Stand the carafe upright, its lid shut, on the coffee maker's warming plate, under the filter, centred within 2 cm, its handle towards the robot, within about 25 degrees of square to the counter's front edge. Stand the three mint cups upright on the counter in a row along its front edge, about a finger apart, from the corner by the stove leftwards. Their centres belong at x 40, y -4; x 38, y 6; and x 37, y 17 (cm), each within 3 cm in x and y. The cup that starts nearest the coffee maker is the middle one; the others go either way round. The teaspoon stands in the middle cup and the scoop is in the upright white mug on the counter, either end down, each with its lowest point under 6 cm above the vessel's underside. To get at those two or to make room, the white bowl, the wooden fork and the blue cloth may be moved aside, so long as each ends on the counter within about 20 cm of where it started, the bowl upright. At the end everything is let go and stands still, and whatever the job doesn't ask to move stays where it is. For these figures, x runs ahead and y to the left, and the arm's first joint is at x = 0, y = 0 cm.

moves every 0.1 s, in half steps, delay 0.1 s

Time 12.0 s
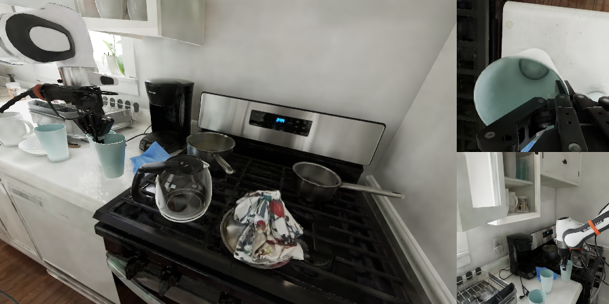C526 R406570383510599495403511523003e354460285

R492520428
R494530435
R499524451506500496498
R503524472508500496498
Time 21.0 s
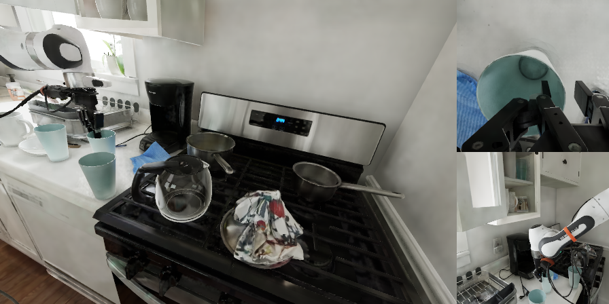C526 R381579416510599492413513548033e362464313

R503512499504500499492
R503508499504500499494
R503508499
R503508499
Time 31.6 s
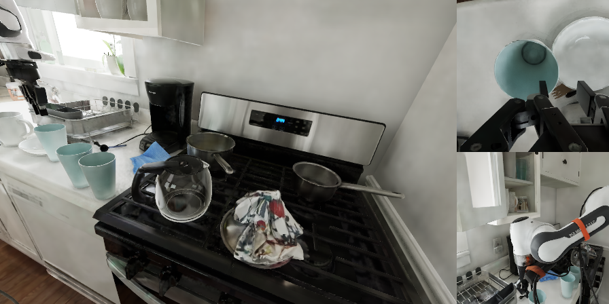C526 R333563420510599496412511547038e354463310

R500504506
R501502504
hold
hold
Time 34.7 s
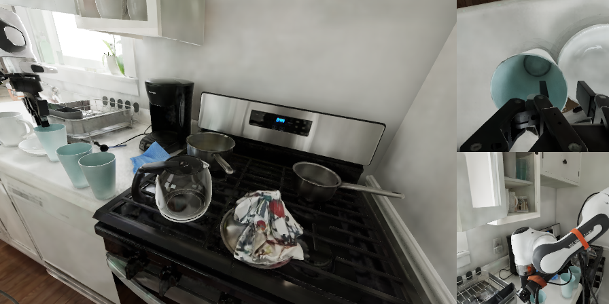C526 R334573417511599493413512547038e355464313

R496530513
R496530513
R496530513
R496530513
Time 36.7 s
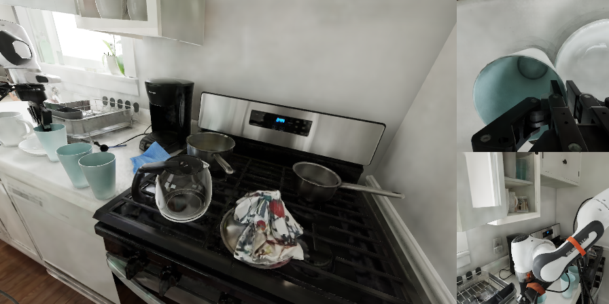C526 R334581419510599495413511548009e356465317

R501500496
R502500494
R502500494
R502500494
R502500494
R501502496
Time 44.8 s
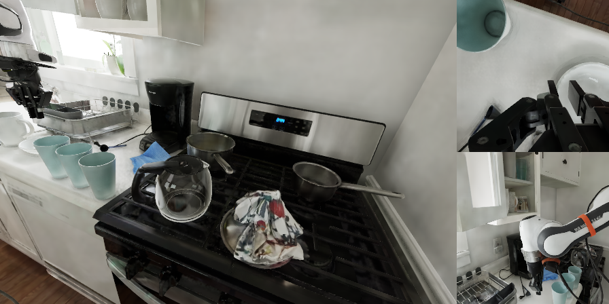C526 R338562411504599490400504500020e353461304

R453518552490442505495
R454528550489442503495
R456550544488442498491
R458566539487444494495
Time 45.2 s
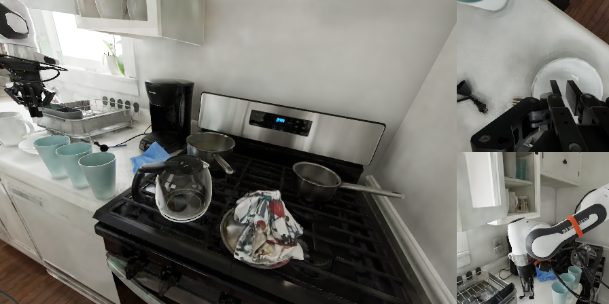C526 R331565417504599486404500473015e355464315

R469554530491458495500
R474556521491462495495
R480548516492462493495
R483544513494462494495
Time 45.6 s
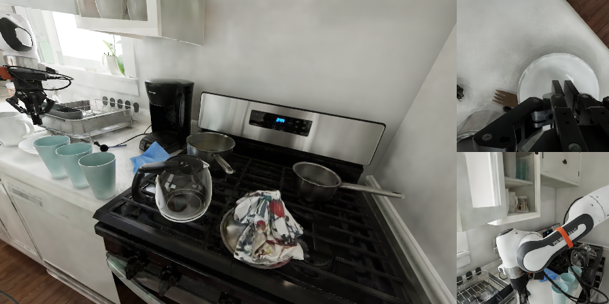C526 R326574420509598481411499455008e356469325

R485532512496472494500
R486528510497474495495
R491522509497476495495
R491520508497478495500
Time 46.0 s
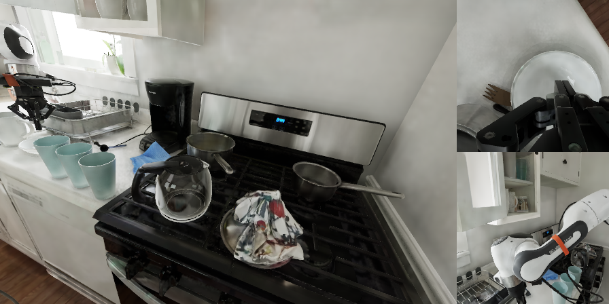C526 R325580421512597479417499444002e356471330

R489520507497480495500
R489520507497480495500
R489520507497480495500
R489518507499480496500
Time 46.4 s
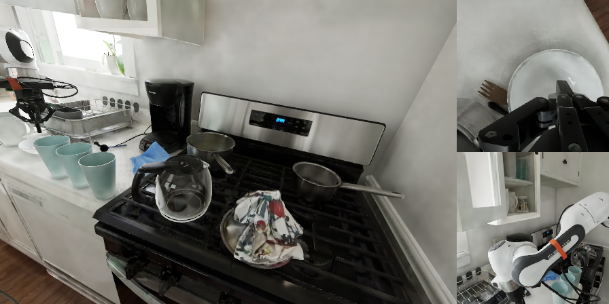C526 R324583422515596478421498438000e356473333

R491516508499482496500
R494510506501486496500
R494504506501488496500
R496500505501490496500
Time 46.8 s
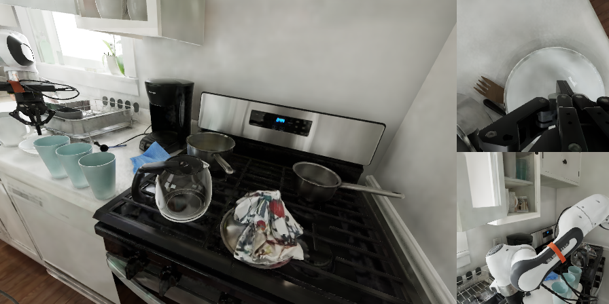C526 R323585422516596478424498435000e356474335

R494498504501492496500
R495498503501492496500
R495500503503492497500
R495500503503494497500
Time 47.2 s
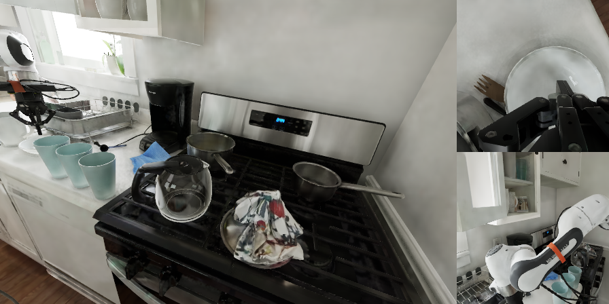C526 R323585422517596478425498434000e355474335

hold
hold
R506502502
R506502502
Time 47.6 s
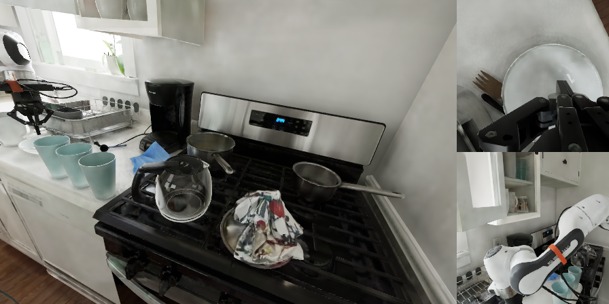C526 R322585422519596479427500432000e355474335

R506502502
R501500503
hold
hold
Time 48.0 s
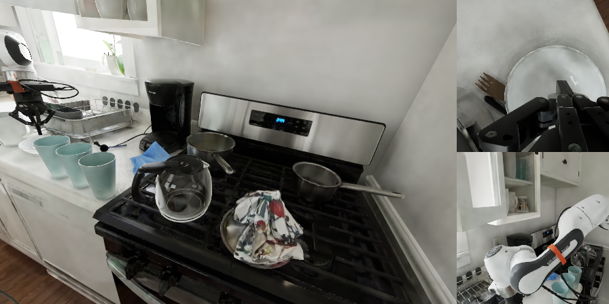C526 R323585423519596479427500432000e355475335

hold
hold
hold
R506528489498500499500
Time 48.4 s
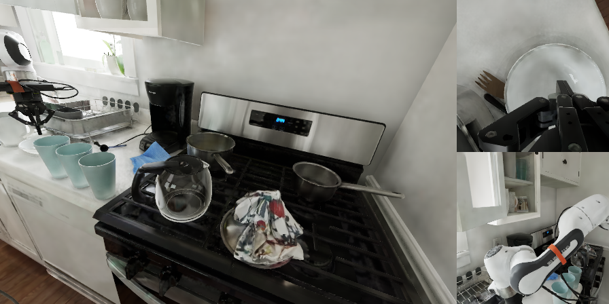C526 R322585423519596480427500432000e355475335

R510556482496500499500
R519578468495500496500
R524588459493500496500
R535566446495500496500
R542540436
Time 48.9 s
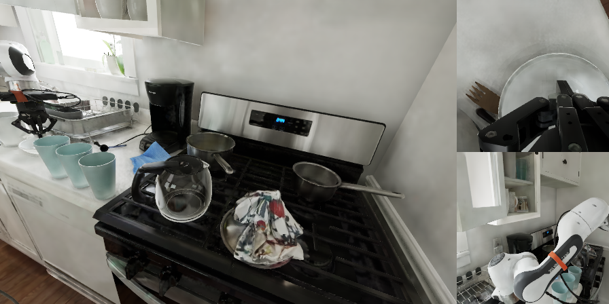C526 R325594419520595477427499431000e355475336

R549514428499502496500
R557498422
R562490415
R564490409499502497500
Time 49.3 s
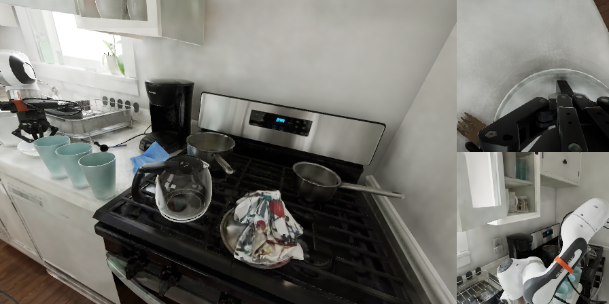C526 R331599412522595476427499431000e356473333

R547494427
R540496429
R534498435
R533498437
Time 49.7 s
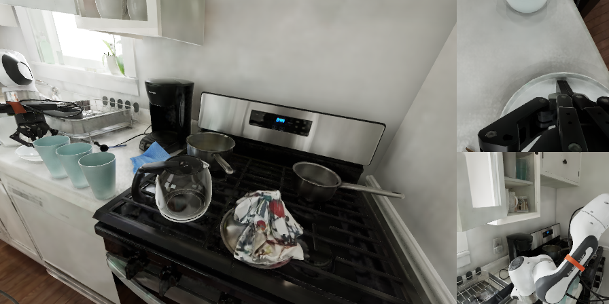C526 R338598403524594476427501431000e356469325

R525498449
R521498454
R518498460497502501500
R517500461
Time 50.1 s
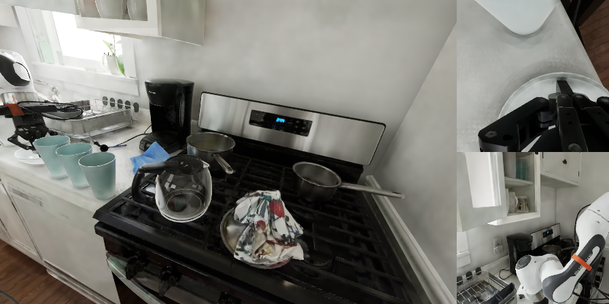C526 R342598398524594476428501431000e356466320

R516500463
R516500465
R515498467
R515498467
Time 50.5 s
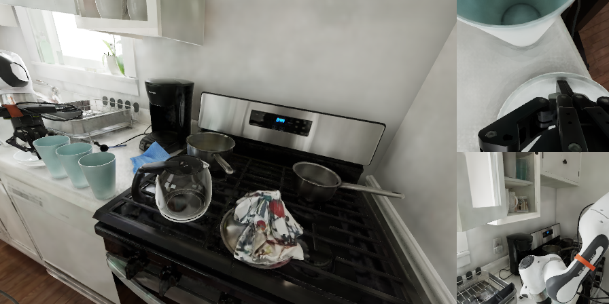C526 R344598395525594475428501431000e356465318

R512498470
R508500475
R504500480
R502500482
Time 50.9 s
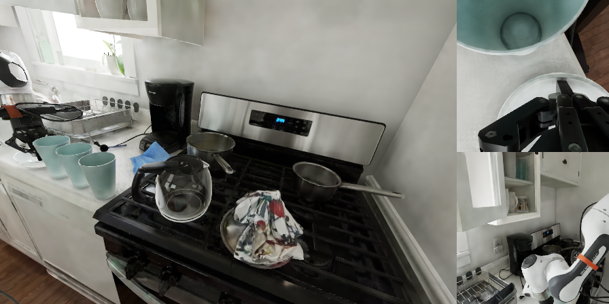C526 R345597393525594475428501431000e355465316

R501500484
R501500485
R502500488
R501500492
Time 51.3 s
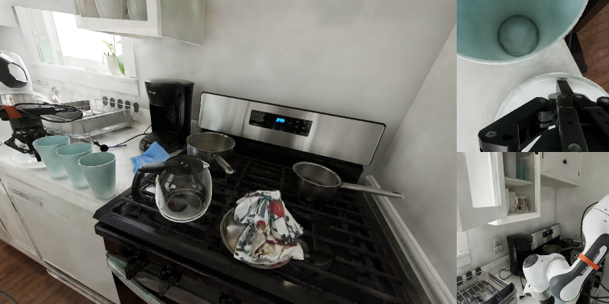C526 R346598392524594475427500432000e355464315

R497500495
R497500497
hold
hold
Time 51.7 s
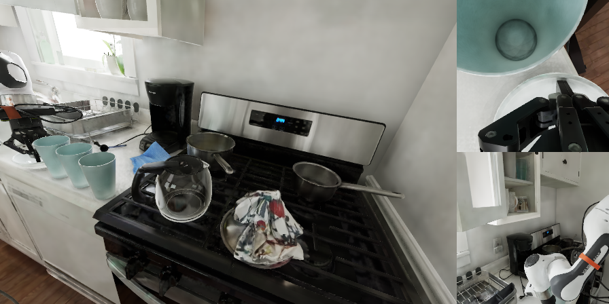C526 R346598391523594475427500432000e355464314

hold
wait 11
R495456515
R489414528
R501404540501510498500
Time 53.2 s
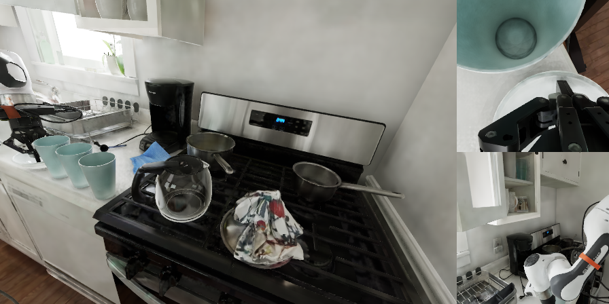C526 R345596392523594475427500432000e355464313

R515410545501518496500
R525442540502532494514
R529470533501544492500
R535490535501552492500
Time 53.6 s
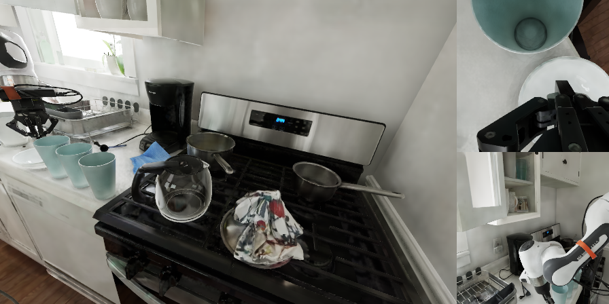C526 R347584399522595477421503438007e355463311

R537500540501556492494
R541504547501556492493
R544504552501558492495
R543504554501558492500
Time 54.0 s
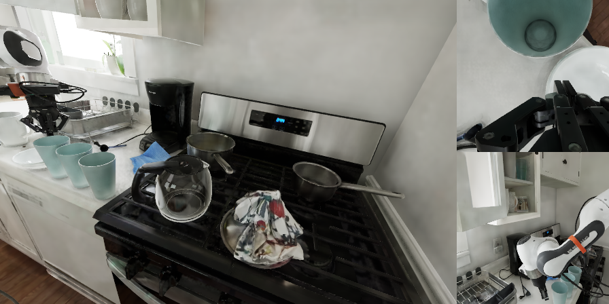C526 R353582404519595476409508460006e357464315

R545504555501558490500
R543504554501558490505
R543504554501558490505
R540504551501558490506
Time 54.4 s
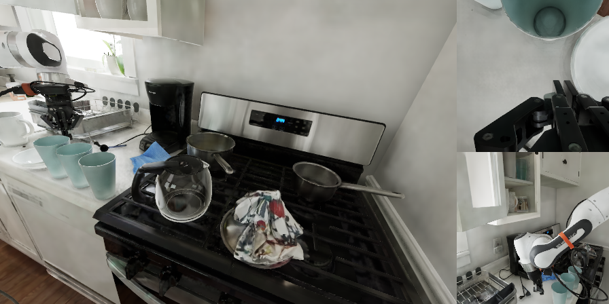C526 R359582412515596475402512487010e360466320

R537504546501558490500
R532506542501558490500
R530508537499558491500
R536514550499556491500
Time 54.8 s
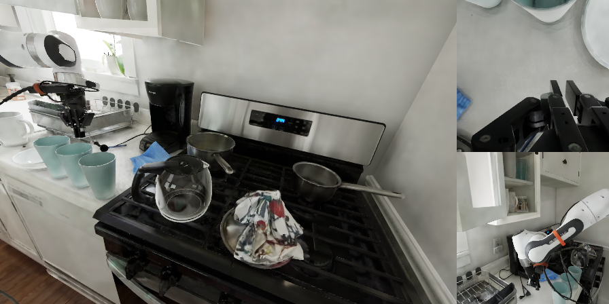C526 R365581419512596476402516515014e363469325

R545518561499554491500
R540520558498542493500
R541528562497542495500
R539534566498544493500
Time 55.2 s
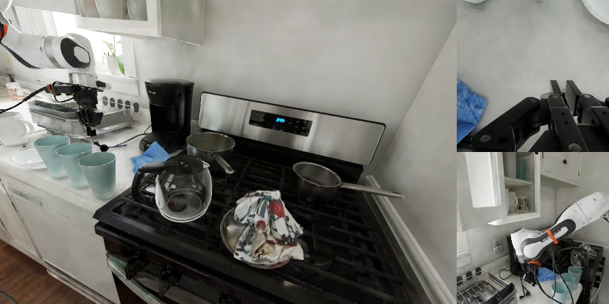C526 R371582427509597477409517537014e366472331

R530530554496538494500
R529532552496542492500
R525532546496544492500
R516526535496538492500
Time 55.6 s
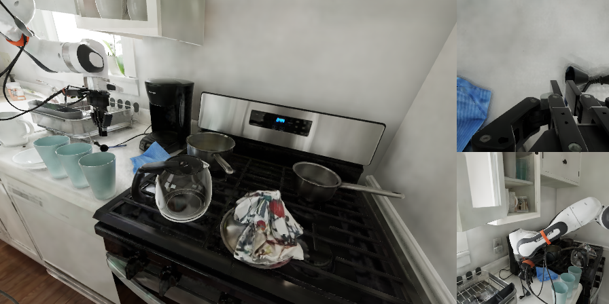C526 R377585435507597478418518554014e369477337

R512528527496526494500
R508530521493514496500
R504532518492508497500
R503532516492506497500
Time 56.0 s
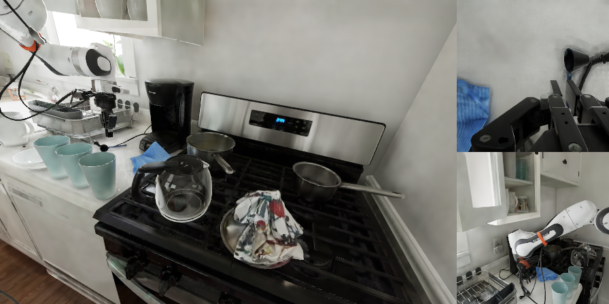C526 R379587440505598479425517563014e370481341

R504530514493506496500
R504528512493506496500
R504526512493506496500
R504526512493504496500
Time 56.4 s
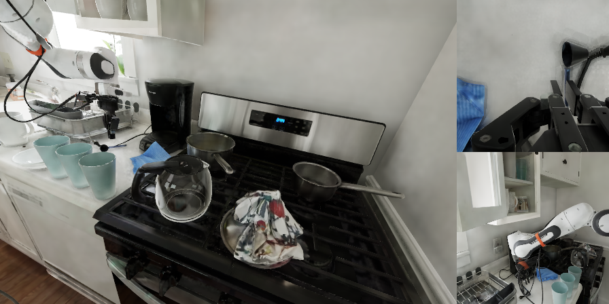C526 R380590442504598479425517564014e371483344

R504524508493504496500
R503520505493504496500
R502516501493504496500
R500514500494504494500
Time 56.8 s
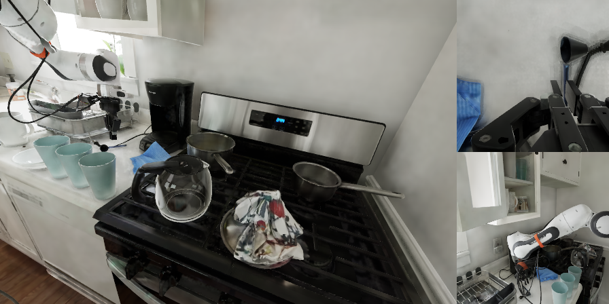C526 R381592443504598479425517564014e371485345

R499512497494502494500
R499512497494502494500
R499512497493502496500
R501510498495502496500
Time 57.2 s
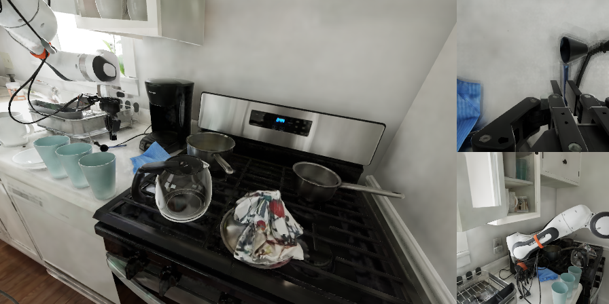C526 R380592443505597478426518564014e371485346

R504506499
R506500500
R506498500
R504496499
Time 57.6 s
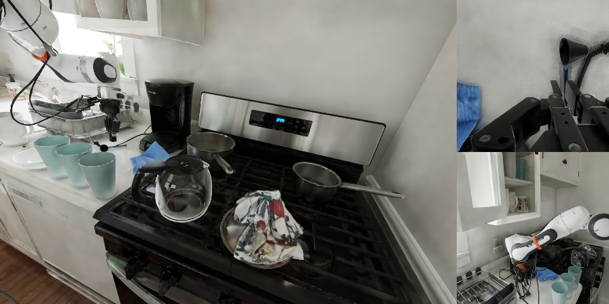C526 R380594443505597476427520565014e370487347

R503498499
hold
hold
hold
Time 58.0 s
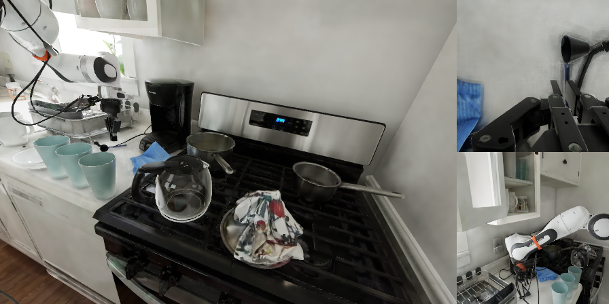C526 R381594443506597476427521565014e370487347

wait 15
R493508502
R484516505
R484516505
R487524508500498500505
R491530509502498501505
R494528511
